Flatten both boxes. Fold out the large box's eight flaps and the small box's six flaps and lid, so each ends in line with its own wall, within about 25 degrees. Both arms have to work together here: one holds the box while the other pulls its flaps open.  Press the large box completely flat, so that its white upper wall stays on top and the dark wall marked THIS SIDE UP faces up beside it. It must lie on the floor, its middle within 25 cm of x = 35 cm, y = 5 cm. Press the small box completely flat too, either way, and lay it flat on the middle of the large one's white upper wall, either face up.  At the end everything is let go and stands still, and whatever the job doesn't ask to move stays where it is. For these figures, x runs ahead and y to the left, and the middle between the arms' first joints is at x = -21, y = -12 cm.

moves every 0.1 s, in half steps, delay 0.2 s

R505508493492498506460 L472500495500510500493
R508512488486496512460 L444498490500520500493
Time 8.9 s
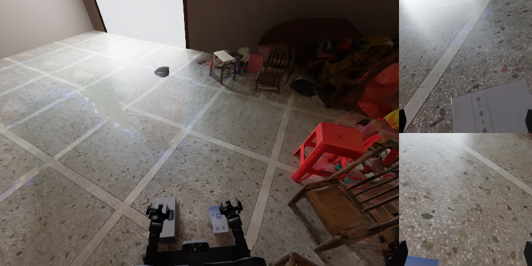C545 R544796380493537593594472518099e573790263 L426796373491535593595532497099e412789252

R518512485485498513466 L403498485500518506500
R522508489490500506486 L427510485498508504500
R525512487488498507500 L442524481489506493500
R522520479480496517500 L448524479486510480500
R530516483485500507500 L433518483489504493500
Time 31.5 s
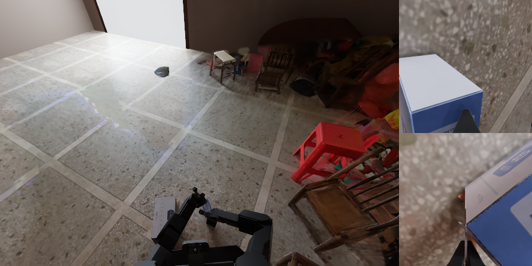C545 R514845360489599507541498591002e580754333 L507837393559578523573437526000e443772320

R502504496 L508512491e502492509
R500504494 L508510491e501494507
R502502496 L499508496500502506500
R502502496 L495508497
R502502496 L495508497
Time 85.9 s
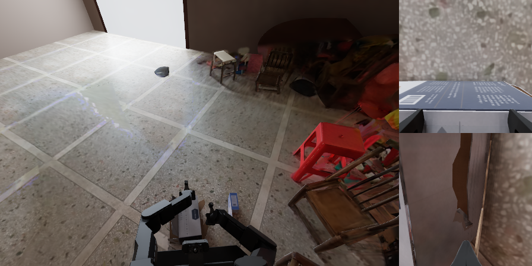C545 R508835355450586495585550514000e587772309 L470827400495593536599501512069e426748338

R549576493493508498500 L505512488
R549576490493506498500 L505512488
R539580491493506498500 L505512488
R528588492493506498500 L504512489
R512564487490504498500 L505512488
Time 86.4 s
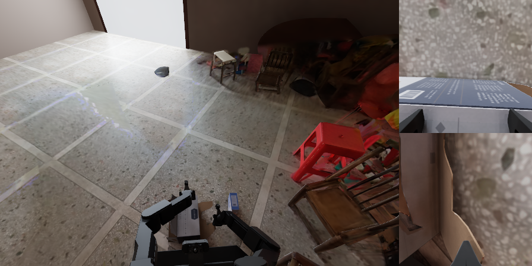C545 R520849357450587496586550513000e589771308 L470827400495593536599501512069e426748338

R497562484492504499500 L504512489
R495568491 L504512489
R498560486493502501500 L504512489
R501532489493502498500 L505512488
R494506500 L504512489
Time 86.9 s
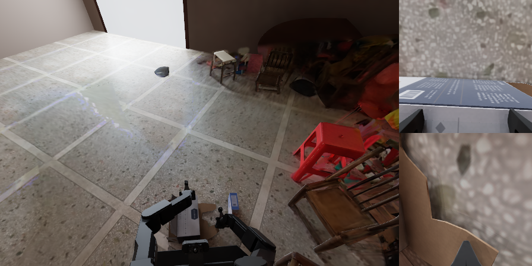C545 R524864355451587494586550510000e585773308 L470827400495593536599501512069e426748338

R482474507 L504512489
R479448510 L504512489
R470424517504498505500 L504512489
R482420523504500505500 L504512489
R487446519504500505500 L504512489
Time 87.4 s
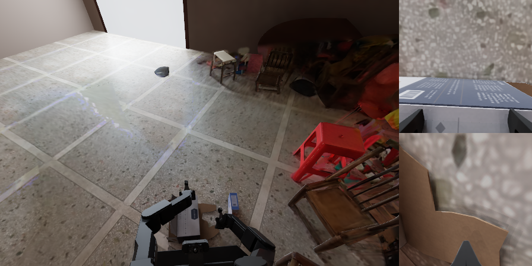C545 R522858355453588492587548509000e585773309 L470827400495593536599501512069e426748338

R489476512504502505500 L504512489
R493496501 L505512488
L505512488
R496500498 L505512488
L504512489
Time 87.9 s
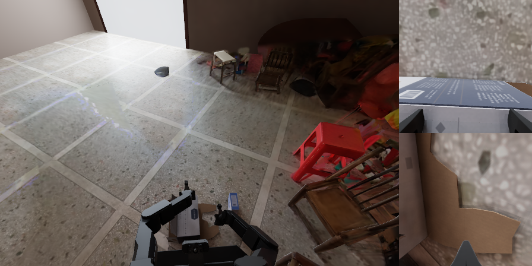C545 R521851358452588494587548510000e588771309 L470827400495593536599501512069e426748338

R497500497 L504512489
R496500498 L504512489
R497500497 L504512489
R496502495 L504512489
R497502497 L505512488
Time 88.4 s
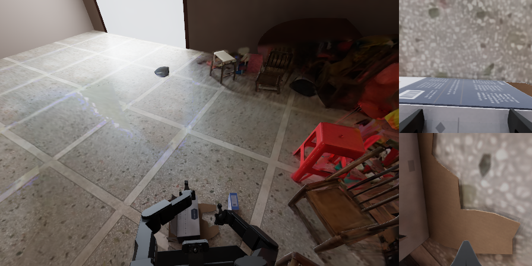C545 R521850359451587494587549509000e588771309 L470827400495593536599501512069e426748338

R496502495 L504512489
R499502496 L504512489
R484490500496498517540 L504514486
R468476506494498534540 L506518485
R477478517496502532540 L506518485
R474480516493502532540 L506518485
R463480513491502533540 L506518485
R463480518494502534540 L506518485
R464476520494502534524 L506516485
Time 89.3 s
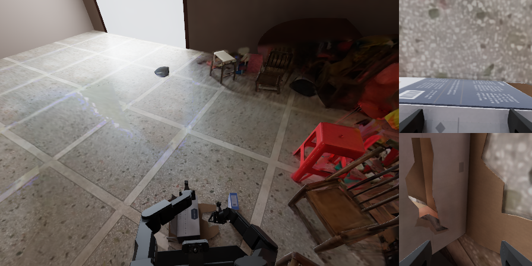C545 R512842360426566489566575508074e586772309 L471827400495593536599501512069e426748338

R469478519491502533510 L506518485
R482490515497502518500 L506518485
R483492520499502514500 L506518485
R478478521497500521500 L506518485
R474480525497502521500 L506518485
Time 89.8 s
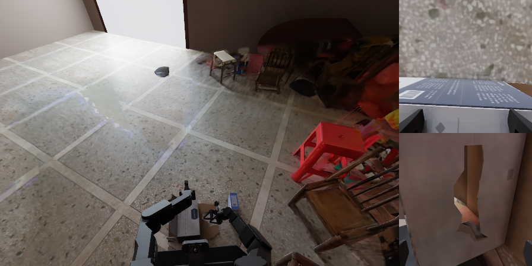C545 R506837361411544486544590504098e580775309 L471827400495593536599501512069e426748338

R481486521499500511500 L506516485
R489492517499502508500 L506516485
R489486517501502510500 L506518485
R482486515499500511500 L506518485
R480484517500500513500 L506516485
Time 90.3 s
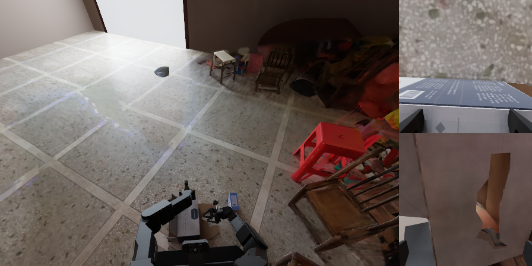C545 R503834363406532486532595501098e575777311 L471827400495593536599501512069e426748338

R480486520499500511500 L504516483
R483486517499500511500 L504518483
R487490516501502507500 L506516485
R490494513e496490519 L506518485
R495494512e498488520 L506518485
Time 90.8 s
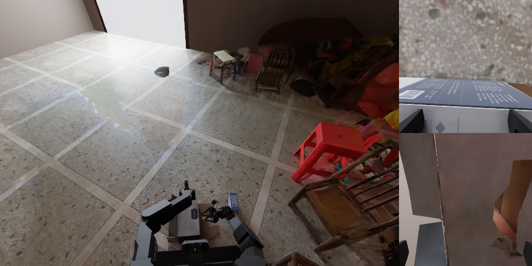C545 R500832364404522485522598500098e572777313 L471827400495593536599501512069e426748338

R501500504502494496500 L504518483
R504500507 L504518483
R504502507 L506516485
R501498507 L506516485
R500498503 L504518483
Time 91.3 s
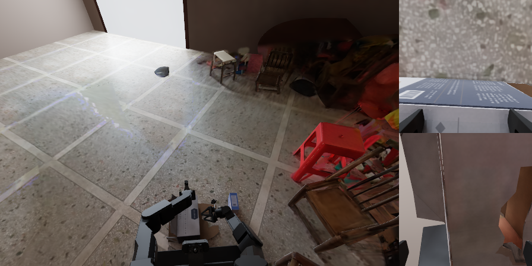C545 R499831365403520486521598500098e571777314 L471827400495593536599501512069e426748338

L504518483
L504518483
L504518483
L504516483
L504516483
L506516485
R470506499 L506516485
R442512497 L504518483
R419514490 L504518483
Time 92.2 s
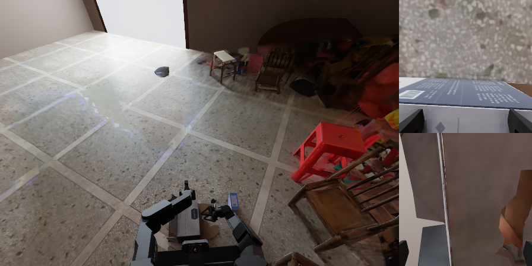C545 R498831365403522487522598500098e569777315 L471827400495593536599501512069e426748338

R407512486 L504518483
R444506492 L506518482
R482504497 L506516485
R498492501 L506516485
R500482500 L504518483
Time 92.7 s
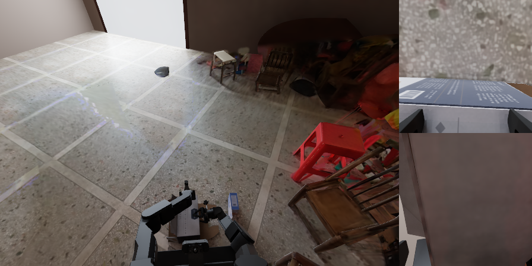C545 R484834364403521486521598500098e561778317 L471827400495593536599501512069e426748338

R502472499 L504518483
R503472497 L504518483
R510474499504502502500 L504518483
R521480500505506503500 L501518483
R531480503505508503500 L501518483
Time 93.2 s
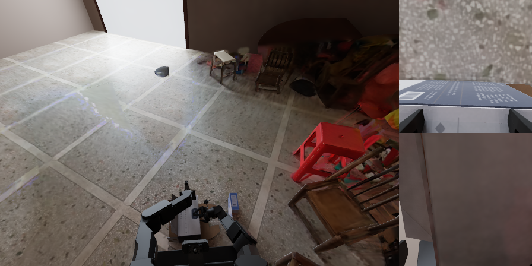C545 R485831364404523486523597498099e565778315 L471827400495593537599500512069e426748338

R532480504505510503500 L499518483
R522478505505508503500 L499518483
R525470505504510505500 L499518483
R532462504504512505500 L499518483
R525466505505508506500 L499518483
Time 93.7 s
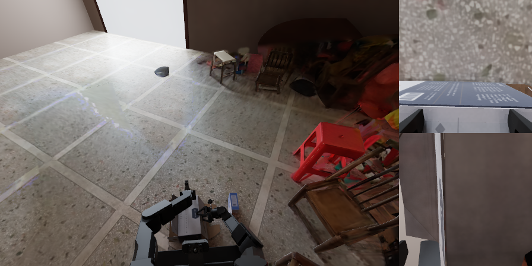C545 R492829365403524494524597499099e572778312 L471827400495593537599500512069e426748338

R507476502507502505500 L499518483
R497486500 L499518483
R494486500 L499518483
R492486499 L499518483
R492486499 L499518483
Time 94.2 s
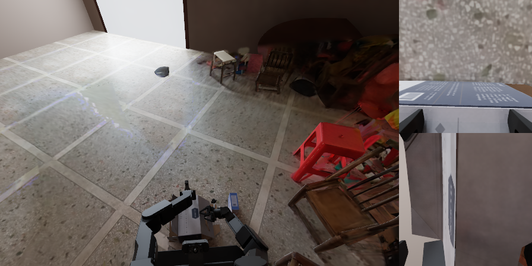C545 R496827366403524498524597500099e577777309 L471827400495593537599500512069e426748338

R494486500 L499518483
R497490500 L499518483
R498494501 L499518483
R500498503 L499518483
R500498503 L499518483
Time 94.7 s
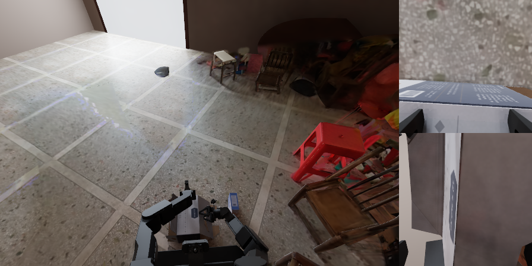C545 R495826365403522497522597500099e577778308 L471826400495593537599500512069e426748338

L499518483
R501498504 L499518483
L499518483
L499518483
L499518483
L500518482
L499518483
L500518482
R508506504498498504500 L500518482
R514512501498496507500 L500518482
R508510504497502487500 L500518482
R499502498497504469500 L499518483
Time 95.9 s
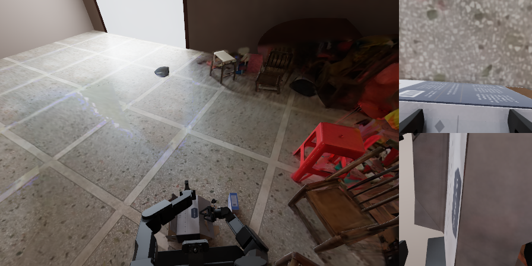C545 R497826366402521498521598501099e579777308 L471827400495593537599500512069e426749338

R496484483506496464500 L499518483
R493484482507496465500 L500516484
R485490476504494465500 L500516484
R485492479505496462500 L498516486
R485490482506496464500 L498516486
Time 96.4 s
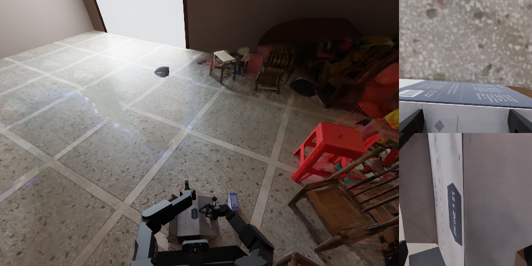C545 R497825368413549503549587500099e584773309 L471827400495593536599500512069e426749338

R485492482507496465500 L498516486
R485494482507498465500 L498516486
R485494482506498464500 L498516486
R485496482503494479500 L498516486
R486502483500494494500 L498516486
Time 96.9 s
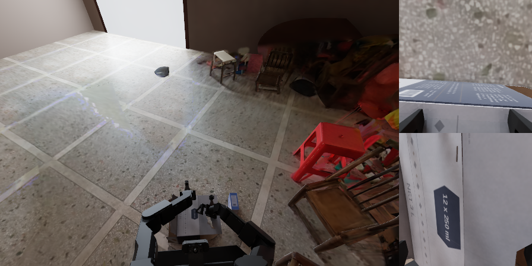C545 R497823368435575510576565502099e585770313 L471827400496593536599500512069e426749338

R490508485 L498516486
R490508485 L498516486
R491508484 L498516486
R490508485 L500516484
R491506486 L498516486
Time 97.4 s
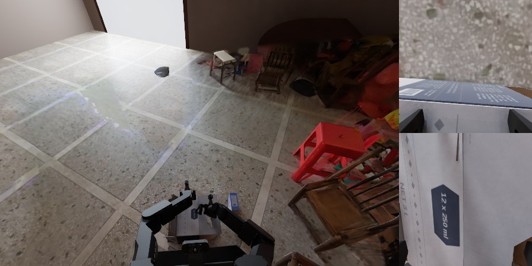C545 R496822368437577510577563504099e585769315 L471827400495593536599500512069e426749338

R495506491 L498516486
R496504495 L498516486
R496504495 L498516486
R497504497 L498516486
R497504497 L498516486
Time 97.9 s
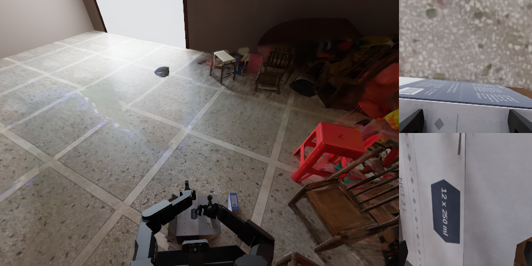C545 R495823366437577509578563504099e584768316 L471827400495593536599500512069e426749338

L498516486
L498516486
L498516486
L498516486
L498516486
L498516486
Re510480518 L498516486
Re517458538 L498516486
R514494507e523440552 L498516486
R525492518e525432552 L498516486
R522500510e520430554 L497516484
R514508498e511428556 L498516486
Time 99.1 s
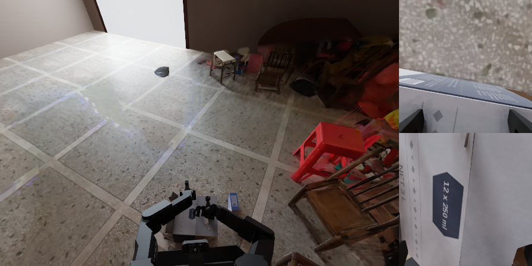C545 R493822366436576509577564506099e585763322 L472827400496593536599500512069e426749338

R513510500e506442545 L498516486
R514508501 L498516486
R513506502 L498516486
R512504505 L498516486
R511502507 L498516486
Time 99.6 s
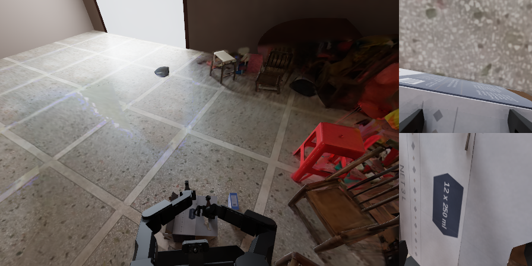C545 R493822365436577508577564506099e586754329 L472827400496593536599500512069e426749338

R507502505 L498516486
R506504500 L497516484
R503502500 L498516486
L498516486
L498516486
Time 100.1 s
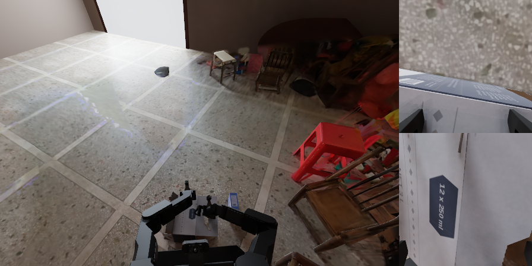C545 R494823366437577508577563506099e587752331 L472827400496593536599500512069e426749338

L498516486
L497516484
L498516486
L498516486
R519476497490504506461 L498516486
R536454493481508511461 L498516486
R539446506488508510476 L498516486
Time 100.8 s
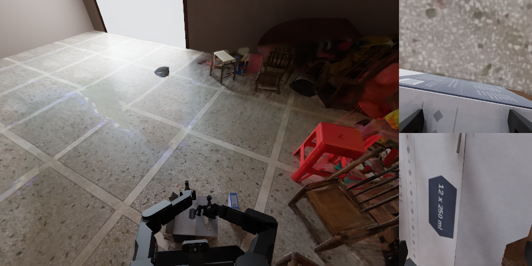C545 R495822364436576505576564501084e588751331 L472827400496593536599500512069e426749338

R510462505528468505500 L498516486
R485480497561430501500e502484509 L498516486
R488496486561422495500e496482514 L496516480
R499506490563426494500 L497516474
R508508501566428494500 L497516469
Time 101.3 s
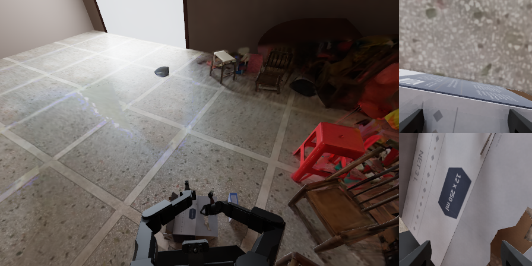C545 R499814365432573503565559548059e594745331 L472827400496593536599500512069e426749338

R507504505566428494500 L499516467
R505506503566428494500 L498518473
R498504501566426494500 L498518479
R524504503534454500500 L497518481
R545500504504480507500 L497518481
